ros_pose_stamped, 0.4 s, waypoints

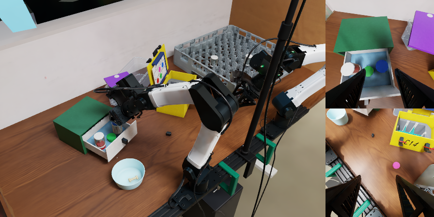R 127 -73 176, 43 46 -78, 73 -68 0, 69. L 375 325 151, 69 14 -71, 21 -98 1, 59. Camera -356 698 881, 58 -48 -66, -63 -77 0
right_pose: {position: {x: 0.1266, y: -0.0729, z: 0.1764}, orientation: {x: -0.865, y: -0.375, z: -0.307, w: 0.133}}
right_gripper: {position: 0.0692}
left_pose: {position: {x: 0.3754, y: 0.3251, z: 0.1514}, orientation: {x: -0.919, y: -0.099, z: -0.379, w: 0.037}}
left_gripper: {position: 0.0595}

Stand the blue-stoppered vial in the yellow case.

right_pose: {position: {x: 0.1266, y: -0.0730, z: 0.1764}, orientation: {x: -0.865, y: -0.375, z: -0.306, w: 0.133}}
right_gripper: {position: 0.0699}
left_pose: {position: {x: 0.3685, y: 0.3222, z: 0.1377}, orientation: {x: -0.925, y: -0.094, z: -0.367, w: 0.039}}
left_gripper: {position: 0.0603}
